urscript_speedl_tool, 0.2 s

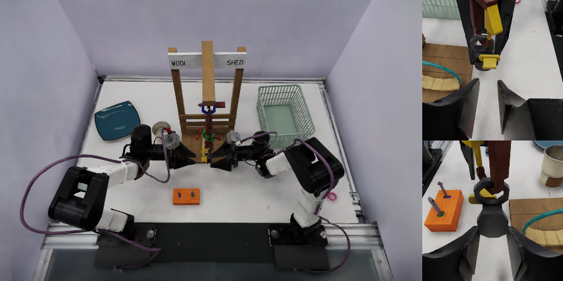R 18 855 422, -100 8 -4, -3 4 100, 33. L -59 815 409, 99 13 7, 8 -9 -99, 23. Camera 956, 1 86 51, 100 -1 0

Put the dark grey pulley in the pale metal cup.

speedl(in_tool([0.000, 0.000, 0.000, 0.00, 0.00, 0.00]), a=5) # right
rq_move(255) # right
speedl(in_tool([0.009, -0.004, 0.006, 0.00, 0.04, 0.00]), a=5) # left
rq_move(150) # left
